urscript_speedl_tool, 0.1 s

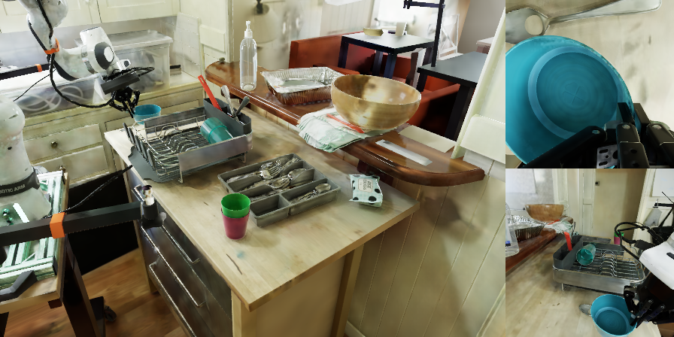R -478 589 1366, 24 97 11, -86 26 -44, 3. Camera 684, 0 52 85, 100 -1 0

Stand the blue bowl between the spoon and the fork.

speedl(in_tool([0.000, 0.012, 0.032, 0.00, 0.00, 0.00]), a=5)
rq_move(254)
